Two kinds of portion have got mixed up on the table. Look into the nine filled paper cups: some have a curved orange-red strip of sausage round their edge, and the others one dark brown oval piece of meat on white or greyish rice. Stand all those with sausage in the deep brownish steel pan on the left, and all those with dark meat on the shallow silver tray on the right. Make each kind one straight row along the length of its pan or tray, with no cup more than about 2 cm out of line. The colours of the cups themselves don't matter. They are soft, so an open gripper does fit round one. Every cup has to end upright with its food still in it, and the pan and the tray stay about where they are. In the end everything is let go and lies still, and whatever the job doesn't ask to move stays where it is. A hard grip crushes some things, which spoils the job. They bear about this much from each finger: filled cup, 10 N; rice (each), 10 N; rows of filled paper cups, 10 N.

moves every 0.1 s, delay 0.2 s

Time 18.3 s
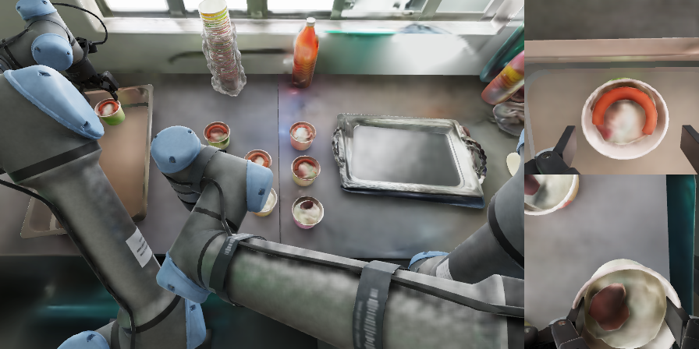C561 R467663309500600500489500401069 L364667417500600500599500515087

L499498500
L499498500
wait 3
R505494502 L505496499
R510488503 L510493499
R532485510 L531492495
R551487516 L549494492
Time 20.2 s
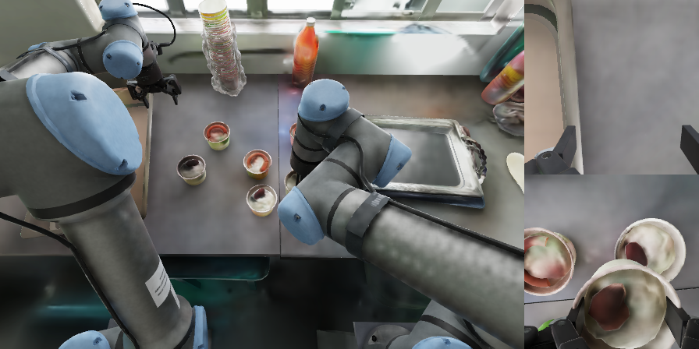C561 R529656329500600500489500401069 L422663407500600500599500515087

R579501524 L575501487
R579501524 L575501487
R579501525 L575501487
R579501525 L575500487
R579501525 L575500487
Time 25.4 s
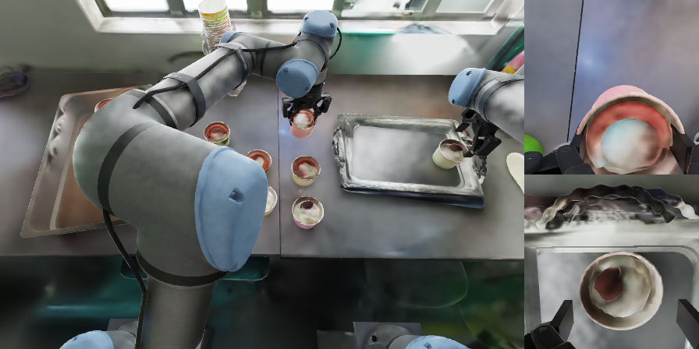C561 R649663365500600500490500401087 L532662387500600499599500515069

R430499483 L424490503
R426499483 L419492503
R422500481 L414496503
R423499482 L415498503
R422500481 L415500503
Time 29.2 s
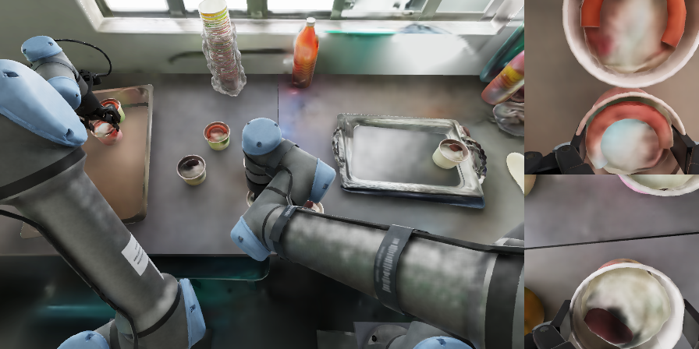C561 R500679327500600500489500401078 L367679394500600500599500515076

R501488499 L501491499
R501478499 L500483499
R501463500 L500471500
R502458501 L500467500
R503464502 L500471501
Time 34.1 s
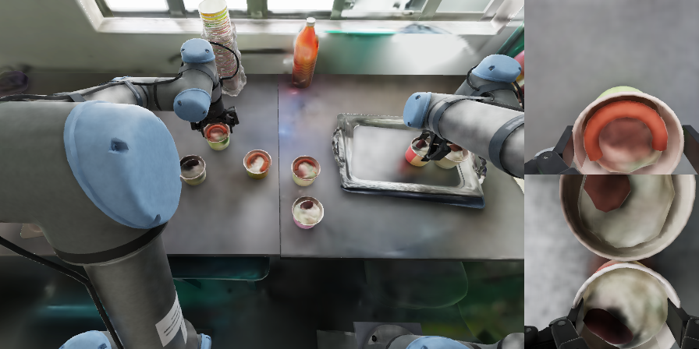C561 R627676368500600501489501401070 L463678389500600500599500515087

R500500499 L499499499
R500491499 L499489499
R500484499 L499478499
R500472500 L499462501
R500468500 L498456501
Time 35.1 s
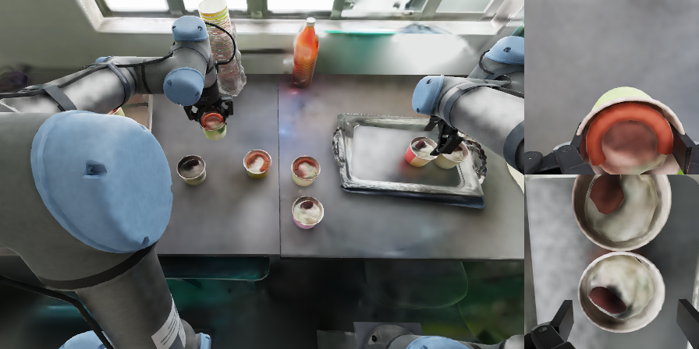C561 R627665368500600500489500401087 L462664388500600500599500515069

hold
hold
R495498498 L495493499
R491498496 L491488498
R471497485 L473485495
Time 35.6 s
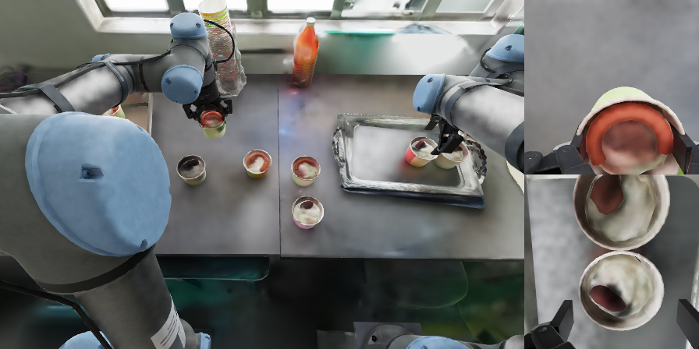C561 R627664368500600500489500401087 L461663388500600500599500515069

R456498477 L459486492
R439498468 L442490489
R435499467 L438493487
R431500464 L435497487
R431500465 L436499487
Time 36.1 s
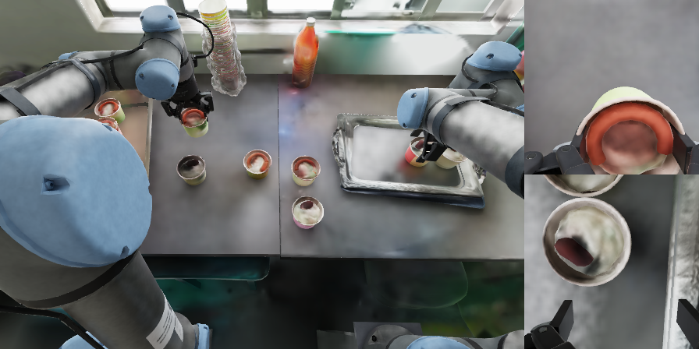C561 R611663359500600500489500401087 L446657385500600500599500515069

R432500465 L436500487
R432500465 L435500487
R432500464 L435500487
R431500464 L435501487
R432500465 L436501487
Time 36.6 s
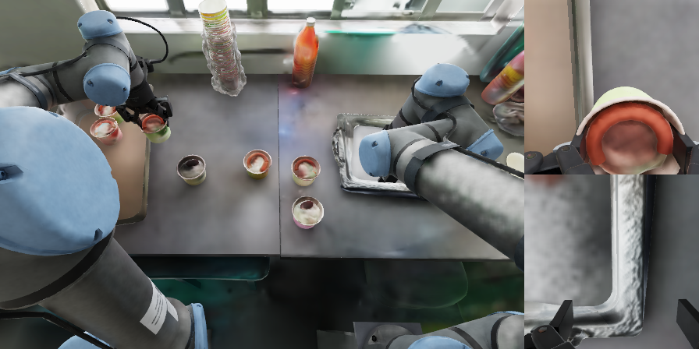C561 R580663343500600500489500401087 L416656380500600500599500515069

R431500464 L435500487
R433503464 L436506487
R432504464 L435511487
R441508468 L443522488
R447509472 L450529489
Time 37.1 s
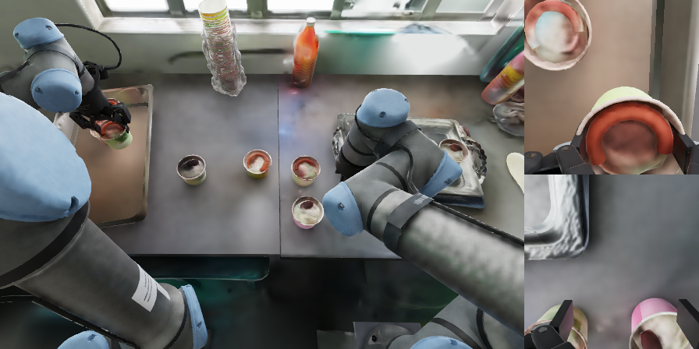C561 R550663327500600500489500401087 L387657374500600500599500515069

R467509482 L470527493
R480507490 L482520496
R494504496 L495510499
R497502498 L497506499
L500502500
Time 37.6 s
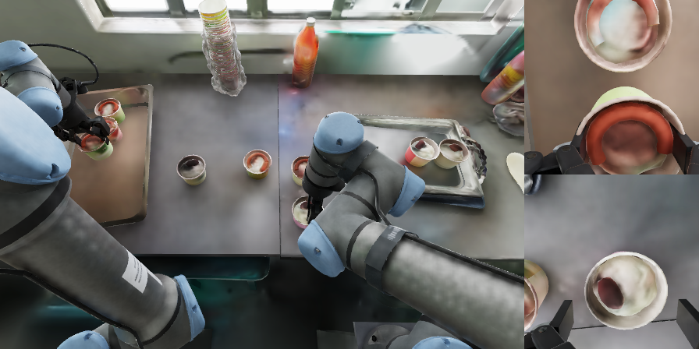C561 R532666318500600500489500401087 L371666371500600501599500515069

hold
hold
R501507499 L500507500
R502514498 L500513500
R501526498 L501523499
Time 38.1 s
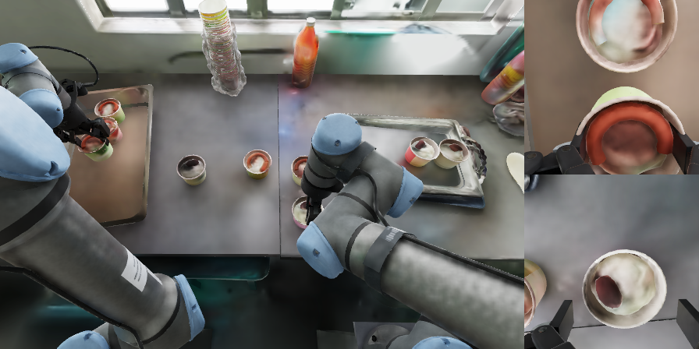C561 R532666318500600500489500401087 L371667371500600500599500515069

R500532499 L501528499
R500530499 L501526499
R500522499 L500520500
R500511500500500500482 L500510500500501500519
R500506500500500499482 L500505500500501500519
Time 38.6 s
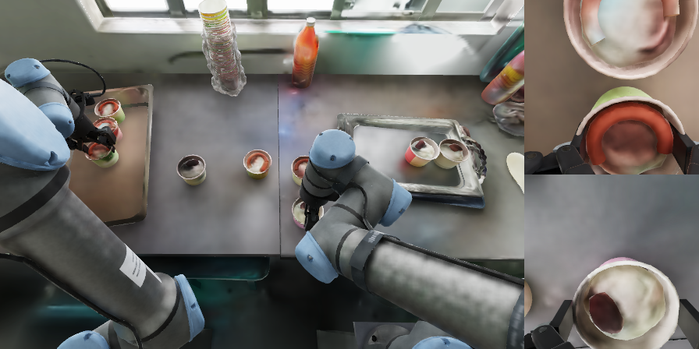C561 R532677318500600500489500401087 L371677371500600500599500515069

R500501500500500500483 L500501499499500500518
R500499500 L500500500499500500505
R500488500 L500491500
R500478500 L501483500
R501464501 L501472500
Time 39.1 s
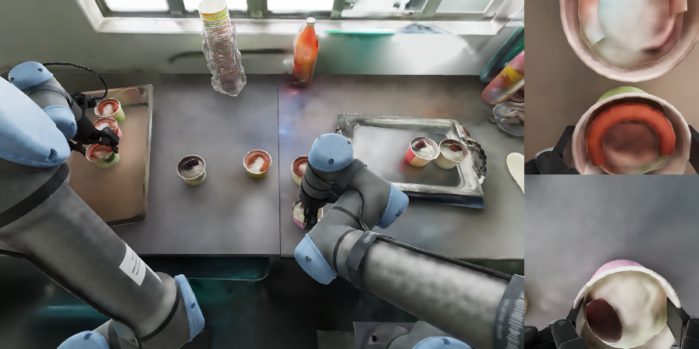C561 R532679317500600500489500401069 L371679371500600500599500515088

R501458501 L500467500
R503464503 L500471501
R504476503 L500480501
R504491503 L500491501
R501496501 L500495501
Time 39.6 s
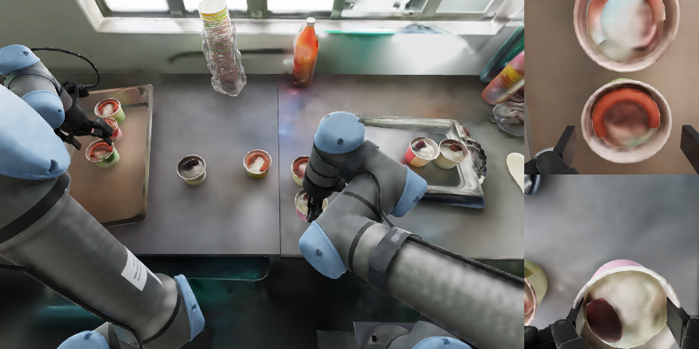C561 R533664318500600500489500401069 L371668370500600499599500514088

L500498500
hold
hold
hold
R502494502 L506496500500499500500
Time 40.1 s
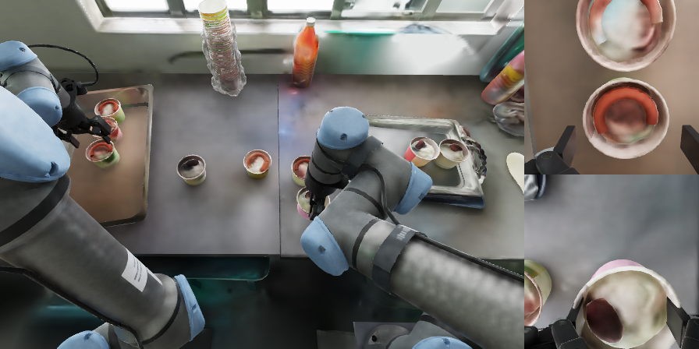C561 R534662318500600500489500401069 L371666371500600500599500514088

R504488504 L511493499
R515484512 L535492497501496500500
R524486518 L554494493500495500500
R534490524 L576495492500493500500
R535493525 L580496491500493500500
R537497527 L585499491500492500500
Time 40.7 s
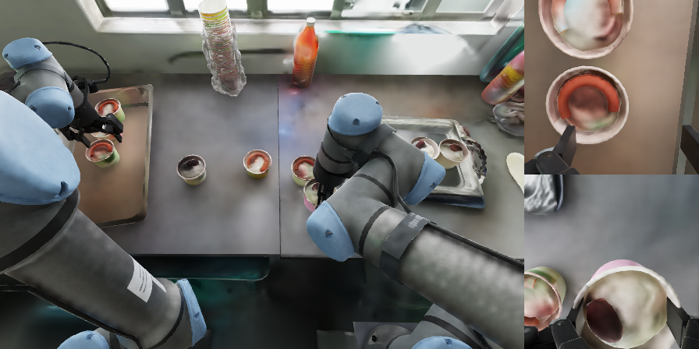C561 R539658323500600500489500401069 L384664369500600500598500519088

R537499527 L583500491500492500500
R538500527 L584501491500492500500
R537500527 L584501490500492500500
R537500528 L584501491500493500500
R537500528 L584500491500493500500
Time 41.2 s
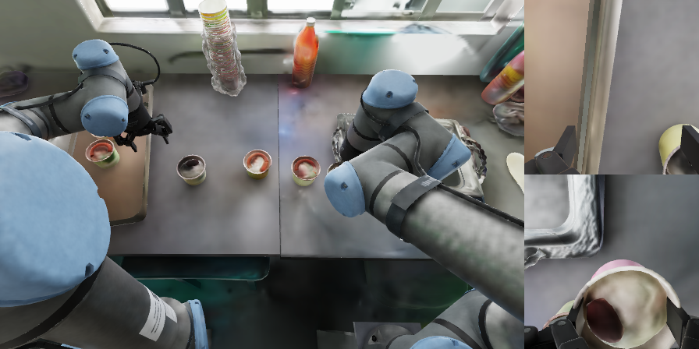C561 R556656334500600500489500401069 L422663365500600500595500531088

R537499528 L583500490500493500500
R537500527 L584501490500492500500
R537500527 L584501491500492500500
R537500527 L584502491500492500500
R537500527 L584501491500492500500
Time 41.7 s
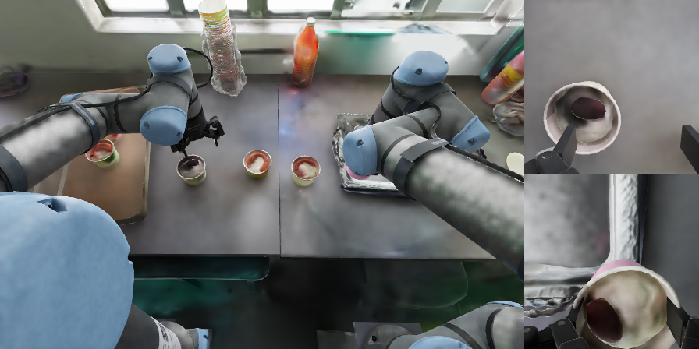C561 R572656347500600500489500401069 L459663361500600500591500542088

R538501526 L584501491500492500500
R538501526 L584501491500492500500
R537500527 L584502490499492500500
R537505527 L583504491499492500500
R537509527 L583506491499492500500
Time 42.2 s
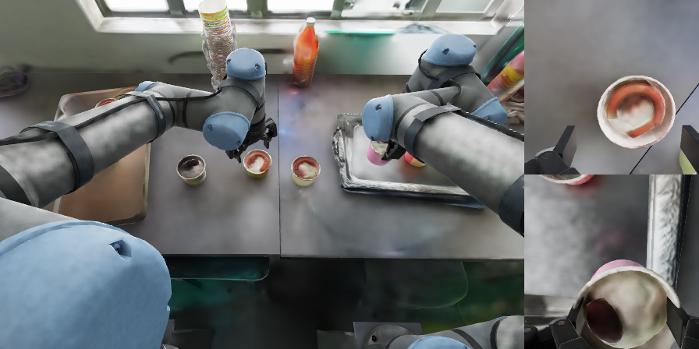C561 R589656359500600500489500401069 L497662357500600501585500553088

R533518523 L573509492500493500500
R529522521 L564511492500494500500
R519521513 L540510495500497500500
R512514508 L524508497
R503506502 L507505499
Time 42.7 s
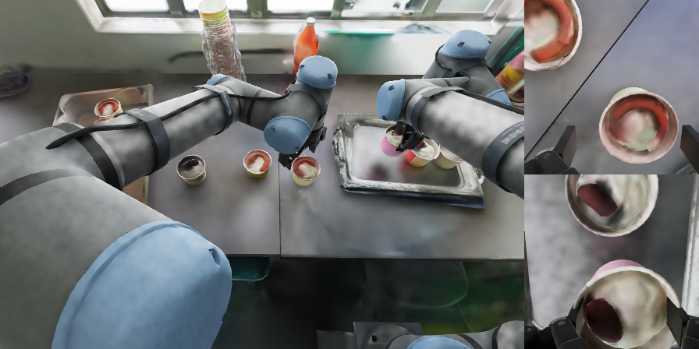C561 R603663369500600500489500401069 L530665353500600500579500562088

R502503501 L503503500
hold
hold
R501506500 L499508501
R501512500 L498515501
R501523499 L498526501
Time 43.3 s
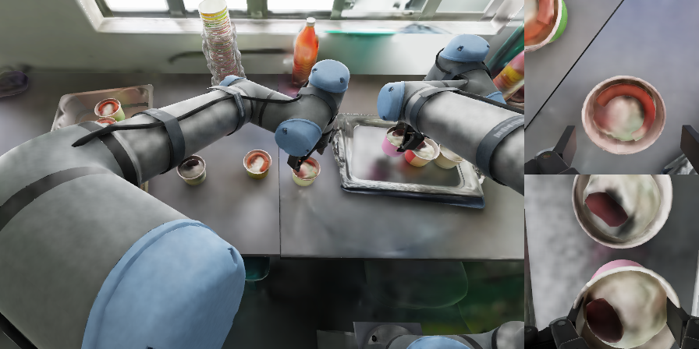C561 R605665370500600500489500401069 L534666353500600500579500562088

R501529499 L498533500
R501527499 L499531500
R501520500 L499524500
R501510500501500499518 L499512500499499500482
R501505499501500499518 L499507500499499500482
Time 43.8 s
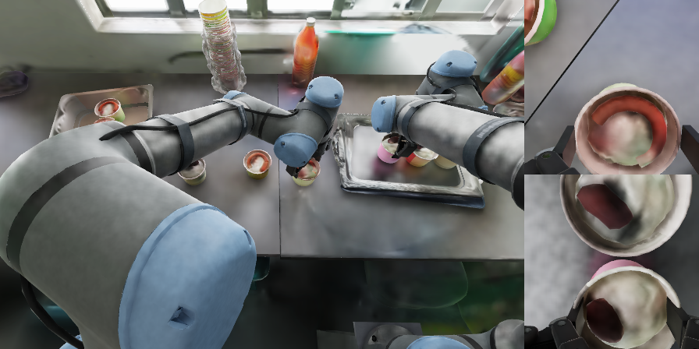C561 R605675370500600500489500401069 L534677353500600500579500562088

R501501499500500499517 L499502500500499500482
R500498500 L499500500
R500490500 L499489500
R499483500 L499478499
R499472501 L499464500
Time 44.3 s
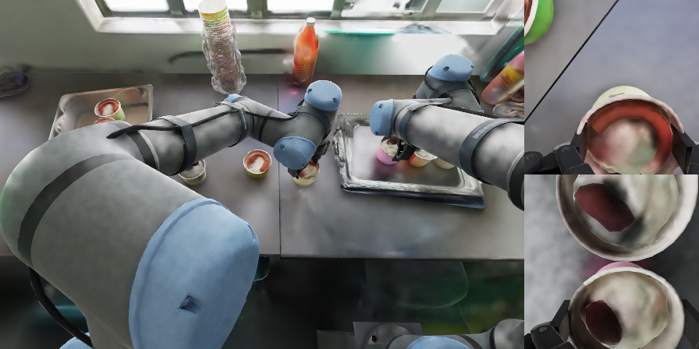C561 R605676370501600500489500401087 L534679353500600500578500562069

R500467500 L498458500
R500472500 L497464501
R500481500 L495475501
R500492500 L496490501
R500496500 L497495501
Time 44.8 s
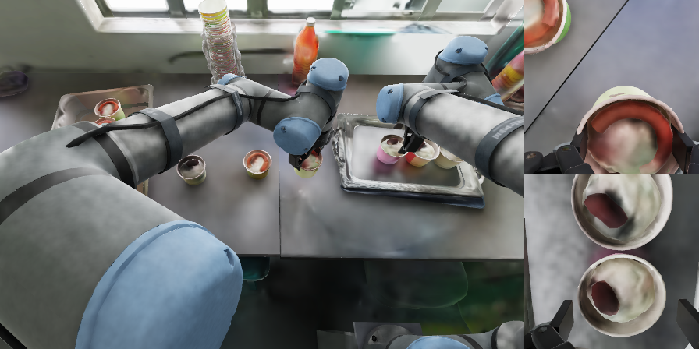C561 R605665370501600500489500401087 L533665353500600500578500562069

hold
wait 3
R495498500 L495494500
R489497499 L489488499500501500500
R466496497 L466485498499504500500
R447497494 L447487497499506500500
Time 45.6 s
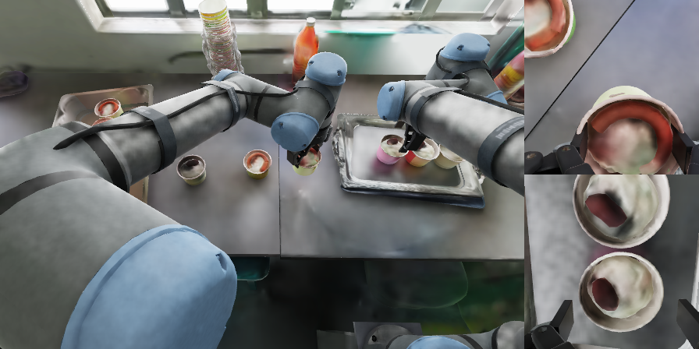C561 R604664370501600500489500401087 L531662353500600500578500562069

R427498492 L428491497500507500500
R422499491 L424493497500507500500
R418500491 L419497497500507500500
R419500492 L419498497500507500500
R419500492 L419500496500508500500
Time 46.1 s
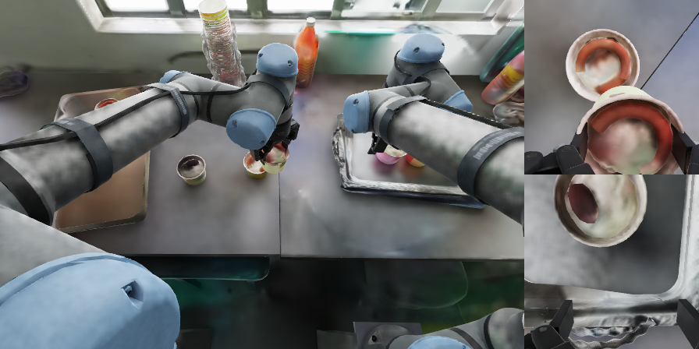C561 R577663367501600500489500401087 L505657352500600500584500555069

R418500492 L420500497500508500500
R418500491 L419501497500508500500
R418501491 L419501497500507500500
R418501491 L419500496500508500500
R418501492 L419500497500508500500
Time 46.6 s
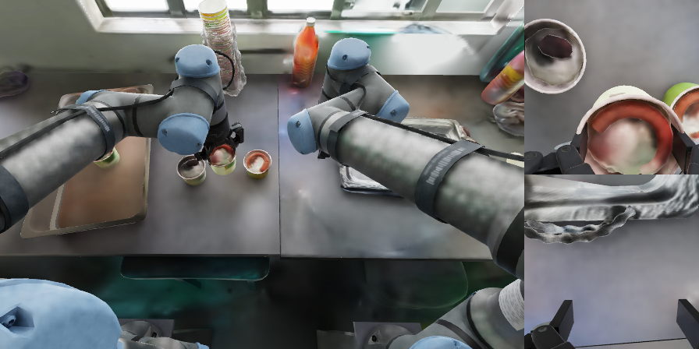C561 R541662364501600500489501401087 L468657351500600500590500545069

R418501491 L419500497500508500500
R419501491 L419501497500507500500
R418502491 L419501496500507500500
R418502492 L419501496500508500500
R418502491 L420500496500508500500
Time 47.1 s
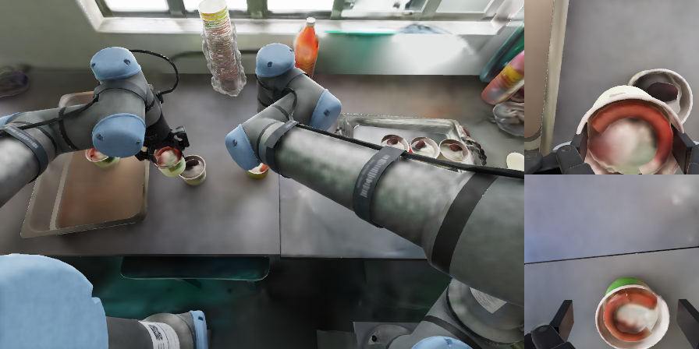C561 R504662360501600500489501401087 L432656350500600500594500534069

R418501491 L420500497500508500500
R419503491 L420506497500507500500
R418505491 L419513497500508500500
R428509492 L429523497500507500500
R437511493 L438528498500506500500
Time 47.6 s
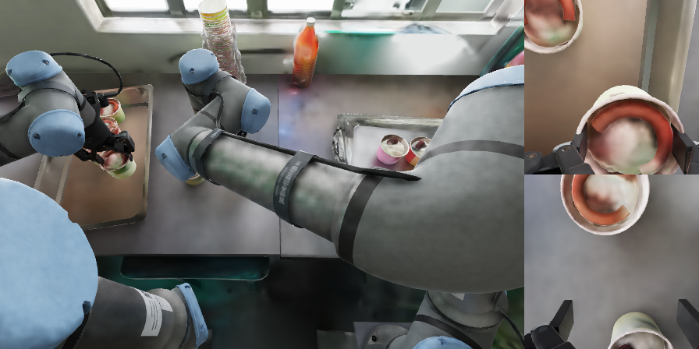C561 R467663357501600501489501401087 L395657348500600500598500522069

R461510495 L461526499499503499500
R477508497 L477519499
R494505498 L493509501
R497503499 L497505500
L501502500
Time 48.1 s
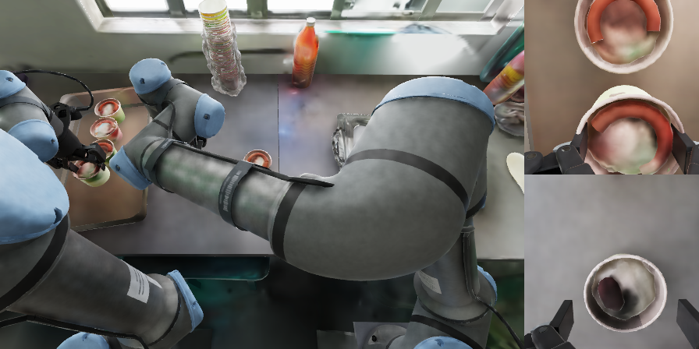C561 R446666355501600500489501401087 L375667348500600500599500516069

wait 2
R500508499 L501507500500501500500
R500514498 L501513500
R499526498 L501524500
R499531499 L501529500
R500530500 L501527499
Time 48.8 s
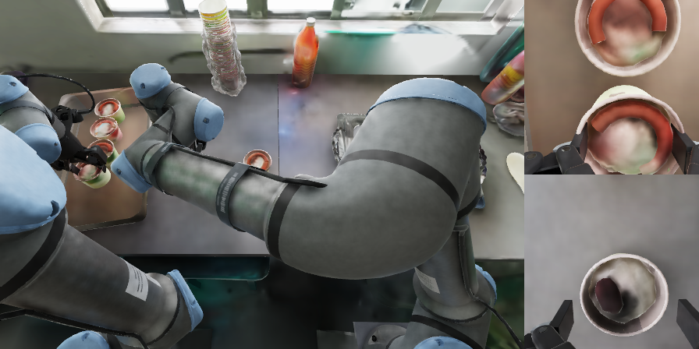C561 R446669354501600500489500401087 L374670348500600500599500515069

R500522500 L501520500
R500511500500500501482 L501510500500500500519
R500506500500500501482 L500506500500500500519
R500500500500500501483 L501501499500500500518
R501498501 L500500500500500500505
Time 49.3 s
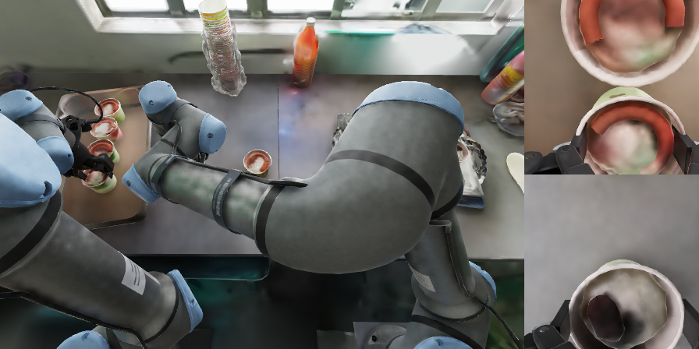C561 R445679354500600500489500401078 L374679348500600500599500515076

R501487501 L501491500
R501476501 L500483500
R501462502 L500472500
R502456502 L500468500
R504463502 L500473500
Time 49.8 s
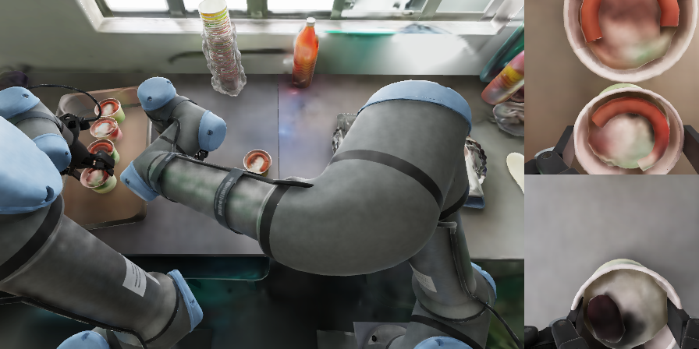C561 R446675354500600500489500401069 L374675348500600500599500515088

R505474502 L500481501
R504488502 L500492501
R502493502 L500496501
R501497501
R501498501
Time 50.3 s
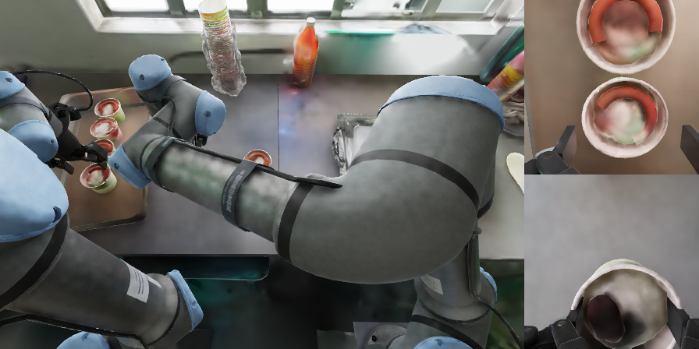C561 R447663354500600500489500401069 L374666348500600500599500515088

R500498501
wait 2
R505494501 L504496500
R510488502 L509493501
R532485504 L529491502
R550487506 L545493504
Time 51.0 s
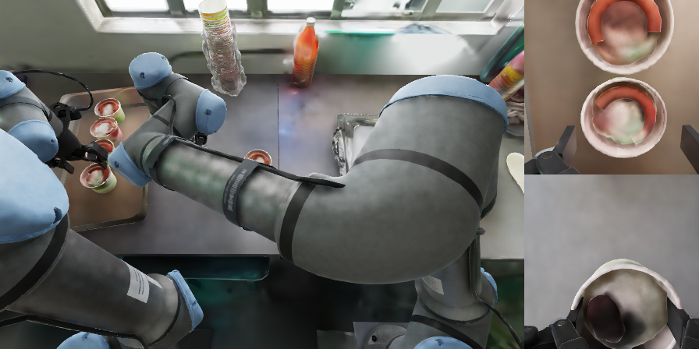C561 R448661355500600500489500401069 L375666348500600500599500515088

R569490509 L562495505
R572492511 L566497506
R577496511 L569498506
R576498511 L569499506
R577500511 L569500506
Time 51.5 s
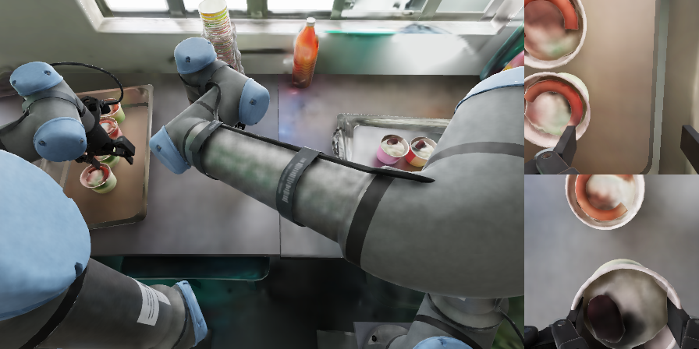C561 R473657358500600500489500401069 L398663350500600500599500515088

R576500511 L570501506
R577500511 L570501506
R576499511 L569501506
R576500511 L569500507
R576500511 L569500506
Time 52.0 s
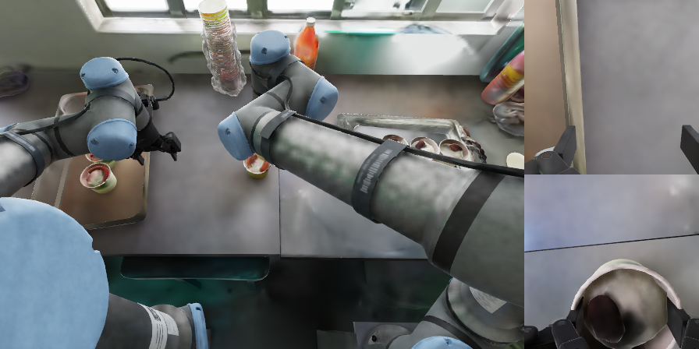C561 R508656362500600500489500401069 L429663353500600500599500515088

R577500511 L570501507
R577499511 L569501506
R577500511 L569501507
R576500511 L569500506
R576505511 L569503506
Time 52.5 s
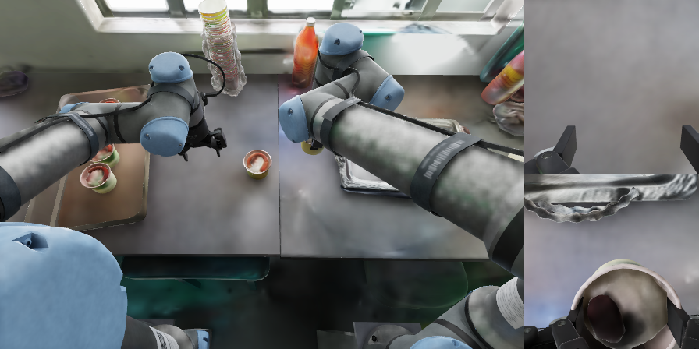C561 R542656367500600500489500401069 L460663356500600500599500515088

R576509511 L569505506
R568518509 L560508506
R558523508 L552510505
R536522505 L533509503
R522516503 L520507502
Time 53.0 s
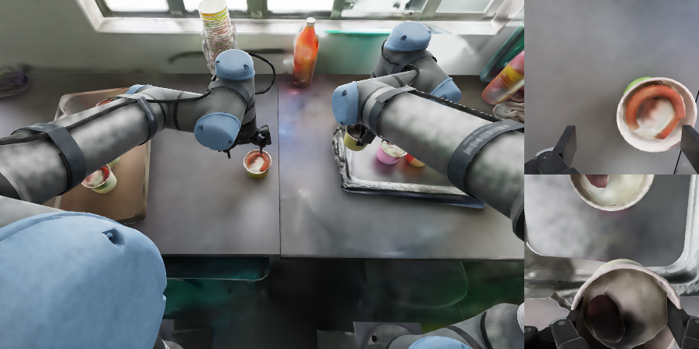C561 R575660372500600500489500401069 L490664358500600500599500515088

R507508500 L506503501
R503504500 L502502500
hold
hold
hold
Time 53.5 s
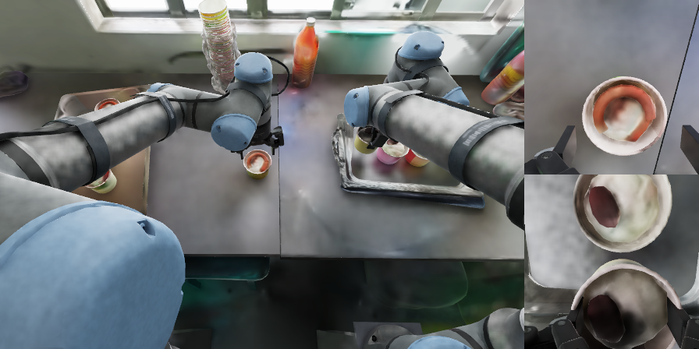C561 R583665373500600500489500401069 L497666359500600500599500515088

R499507500 L500508501
R499513500 L500514501
R499523499 L500526501
R500528500 L499532500
R500526499 L499530499
R500520500 L499522499
R500510499500500499518 L499511500500500500482
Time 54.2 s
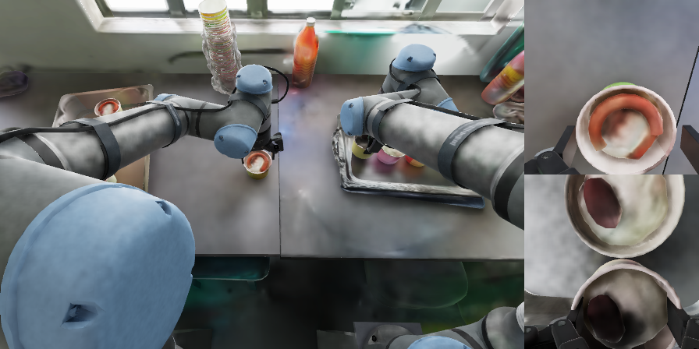C561 R583673373500600500489500401069 L497675359500600500599500515088

R500505500500500499518 L500506500500500500482
R500499500500500500517 L500501500500500500482
R500497500 L499500500
R500483500 L499489500
R501469500 L499478500
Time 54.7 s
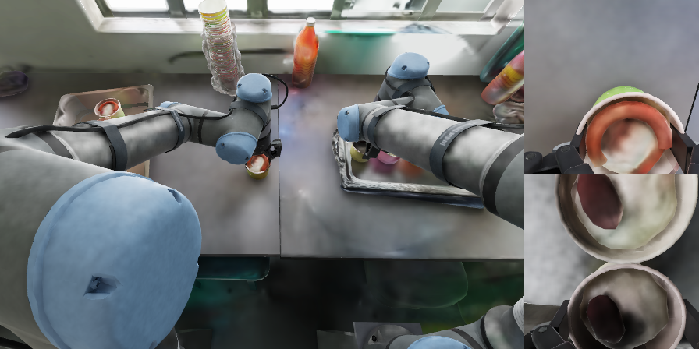C561 R583677373500600500489500401087 L497679359500600500599500515070

R501450501 L499463500
R501442500 L498457500
R500451500 L496464500
R500466500 L495475500
R500486500 L496490500
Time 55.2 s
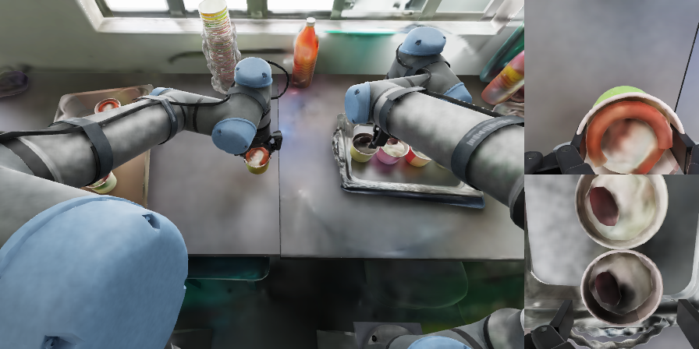C561 R583660373500600500489500401087 L496667359500600500599500515069

R500493501 L498494501
L499498501
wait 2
L495493499
L490487498
L469484492
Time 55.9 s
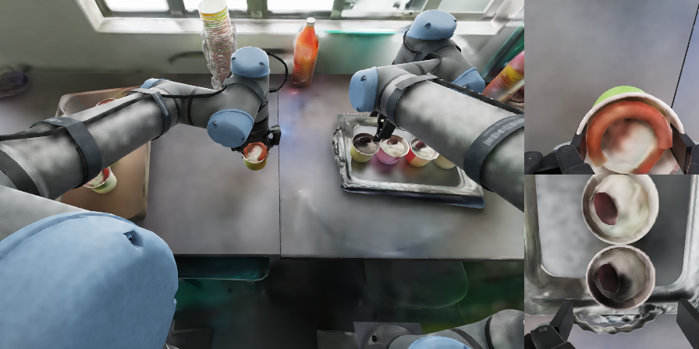C561 R582654373500600500489500401087 L495663358500600500599500515069

L452486486
L434490480
L430493479
L426497478
L426498479
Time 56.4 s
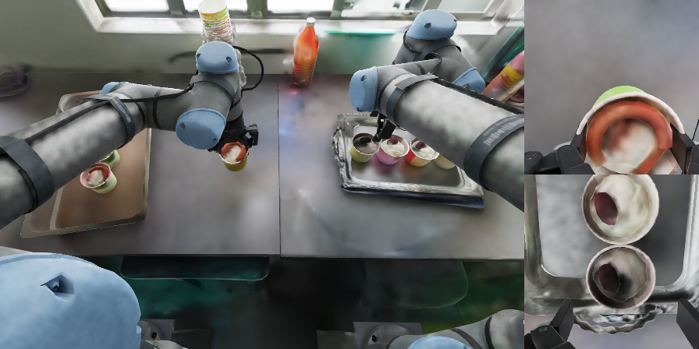C561 R582654373500600500489500401087 L477657353500600500599500515069

L425500478
L426500478
L426500478
L426500479
L426500478
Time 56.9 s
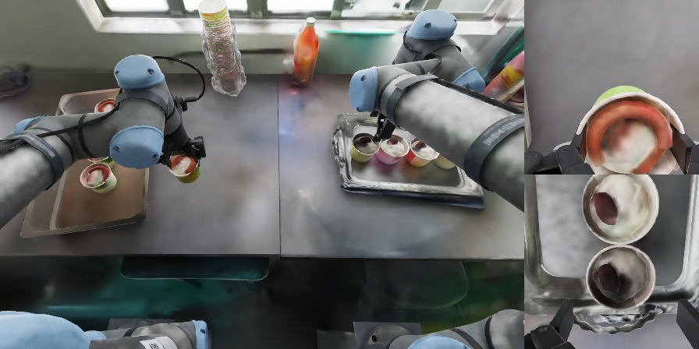C561 R582654373500600500489500401087 L444657344500600500599500515069

L426500478
L427500478
L426501478
L427506478
L427512477
